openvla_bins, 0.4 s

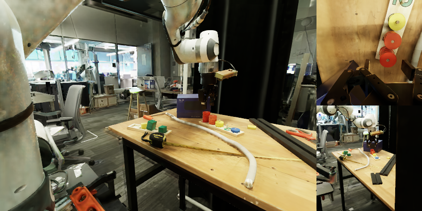R 254 3 792, 8 96 27, -74 24 -62, 61. Camera 267, -2 -98 -21

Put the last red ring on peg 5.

138 106 83 121 128 132 182
